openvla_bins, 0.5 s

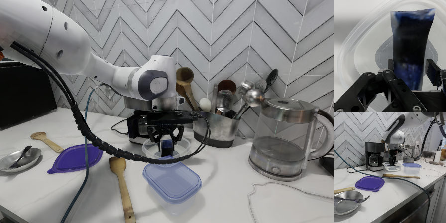R -3 144 645, 3 94 34, -100 4 -3, 50. Camera 400, -3 -93 -36

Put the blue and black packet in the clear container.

126 131 127 125 126 130 29
